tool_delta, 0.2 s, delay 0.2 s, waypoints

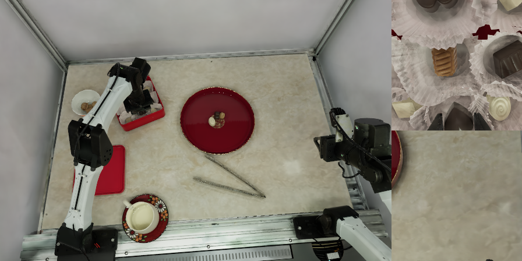R 397 720 280, -10 78 62, 99 1 15, 44. L -217 882 465, -1 100 1, 93 1 37, 27. Camera 927, 0 92 40, 100 0 0

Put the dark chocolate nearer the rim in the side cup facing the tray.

R499500501500500500500 L497496517502497498507
